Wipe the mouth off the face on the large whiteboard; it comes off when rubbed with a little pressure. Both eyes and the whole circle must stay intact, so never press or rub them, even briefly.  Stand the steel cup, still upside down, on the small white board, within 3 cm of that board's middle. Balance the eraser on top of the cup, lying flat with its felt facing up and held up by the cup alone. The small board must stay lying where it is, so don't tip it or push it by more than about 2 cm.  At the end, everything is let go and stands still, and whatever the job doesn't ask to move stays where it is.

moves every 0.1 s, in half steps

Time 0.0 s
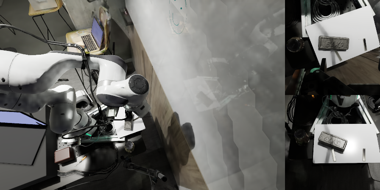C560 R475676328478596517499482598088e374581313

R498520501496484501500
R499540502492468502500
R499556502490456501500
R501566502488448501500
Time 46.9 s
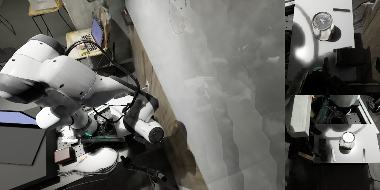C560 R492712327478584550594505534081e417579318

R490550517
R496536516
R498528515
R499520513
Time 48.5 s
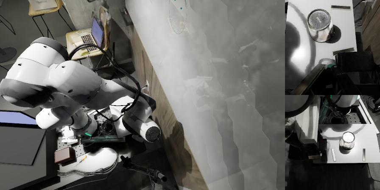C560 R491719330480584550595504532045e420580316

hold
hold
hold
hold
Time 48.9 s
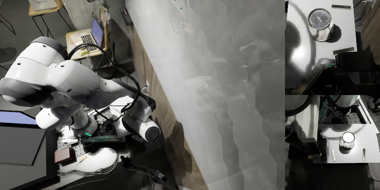C560 R491719330480584550595504532045e420579317

R498470501492502500490
R498440501483504498490
R490436509466506497490
R478442518454510498490
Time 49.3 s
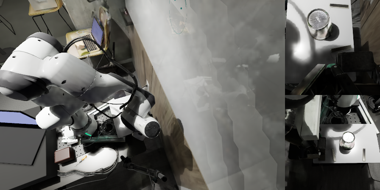C560 R492715329482587546595503532045e416578321

R464460528446512498490
R460476527441512497490
R460486521438512494490
R463488516438512494490
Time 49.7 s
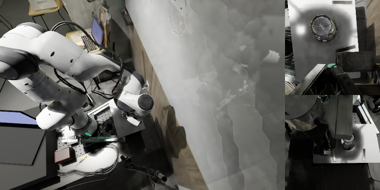C560 R487711336485597521596509525045e400578339

R467488515438512492490e402522576
R471486516438512492490e411526568
R474484519440512491490
R477484521442512491490
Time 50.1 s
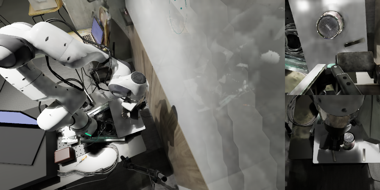C560 R482710339488599492598513517045e388582350

R479486522443512488490
R478486525444512490490
R474488528444512490490
R477490529442512491490
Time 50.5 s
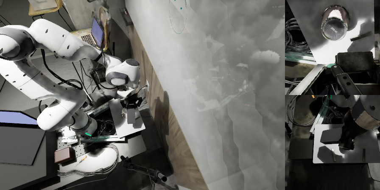C560 R477711342491593466599513509045e380587359

R482492532442512491490
R487492535444512490490
R490494540446512492490
R491494544446512492490
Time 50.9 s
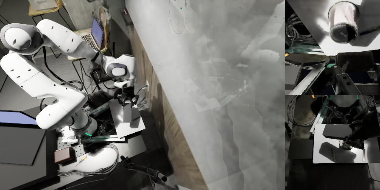C560 R472714345491580441599511500045e377595369

R492494548445510490490
R495494549447508489490
R504488545460506490490
R511490541471504491490
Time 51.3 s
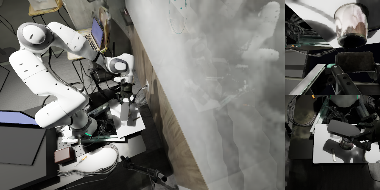C560 R468717348490564424599508493045e378604380

R514492538479502493490
R514494538484502494490
R511496541488502495490
R510498543490502494490
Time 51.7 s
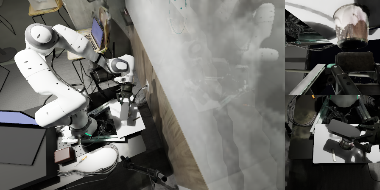C560 R468718348489557418599506491045e378609385

R510498543490502494490
R508500545490500494490
R510498543495500495490
R511494542
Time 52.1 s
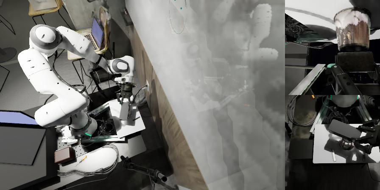C560 R467720348489552416599506491045e379613388

R511490542
R510488543
R510488543
R508488544503502495490
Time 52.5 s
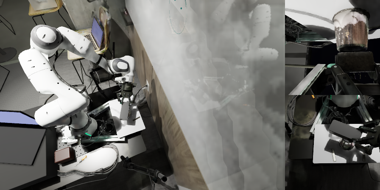C560 R468720350490552415599505491045e379614388

R506490538
R505492526
R503496512
hold
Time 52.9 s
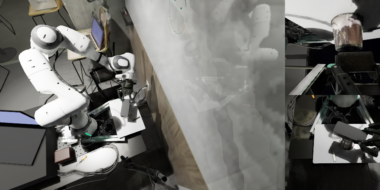C560 R469719354490552415600503491045e379614388

R499500496
R497500497
R497500497
R498500499
R498500499
R498500499
R498500499
R498500499
R498500499
R498506499
R498512501501498498490
R498518501
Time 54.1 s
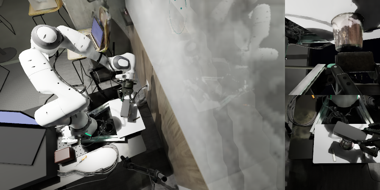C560 R469719354490552415599503490045e380614388

R501522502
R502524501
R504524501
R506520500503500497540
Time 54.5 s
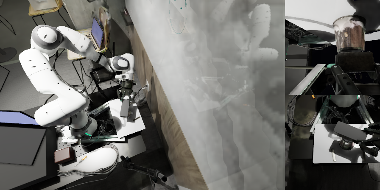C560 R468720354490552415600503490045e379614389

R508516500503500497540
R508514500501500498540
R508514500501500498535
R508514500501500498526
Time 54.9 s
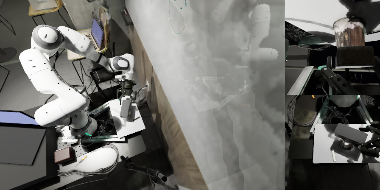C560 R468721354490552415599503490075e380614389

R508512500501500498517
R508508498501498498508
R506504498
hold
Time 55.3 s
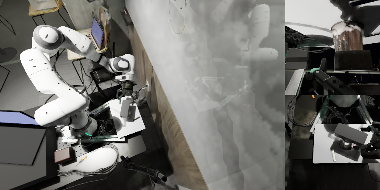C560 R469722354491554416599502490088e380614389

hold
hold
hold
hold
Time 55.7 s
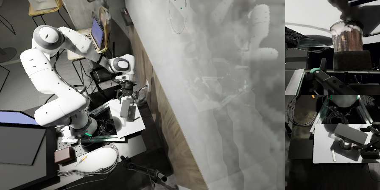C560 R469723354491553416600501490088e380615389

hold
R501468520
R502438539
R504410553
R504390561
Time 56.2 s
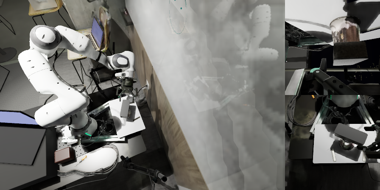C560 R469717358493554416600499491088e377614388

R505380559
R504378555e496470476
R502408537498502507500e502476483
R501440520498502507500
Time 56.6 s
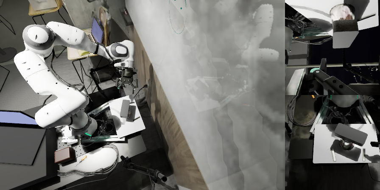C560 R470703367493555416600499491088e375612385

R501466504497502505500
R501476496495500505500
R500476494495500505500
R500476494495500505500
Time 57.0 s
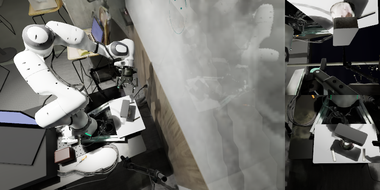C560 R470702367493554416600499491088e375611385

R501480498
R501488502
R501494504
hold
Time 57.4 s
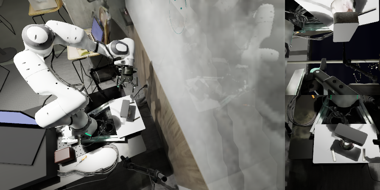C560 R470699367492552415600501491088e375611385

hold
hold
hold
hold
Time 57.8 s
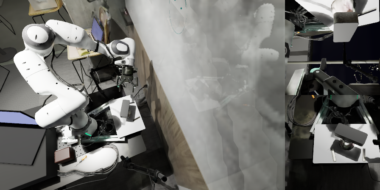C560 R470699367491553416600502490088e376610384

hold
hold
hold
hold
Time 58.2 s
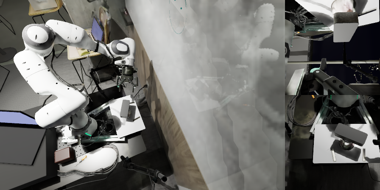C560 R470699367491553416600502491088e376610384

hold
hold
hold
hold
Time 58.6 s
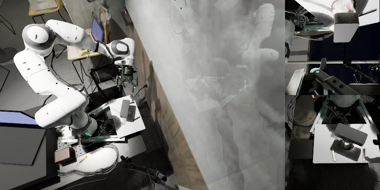C560 R470700367491553416600502491088e376610385

hold
hold
hold
hold
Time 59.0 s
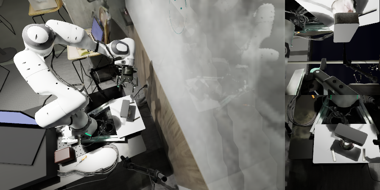C560 R470700367491553416600502491088e376610385

done
